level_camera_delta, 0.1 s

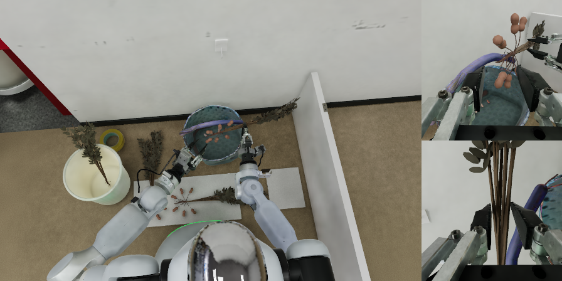R 121 1258 561, -4 15 99, -13 98 -15, 22. L -59 1212 463, 56 20 80, 82 3 -58, 38. Camera 1636, -2 93 37, 100 2 0

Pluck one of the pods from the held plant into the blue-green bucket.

R500500500500500500478 L521482529501500499499
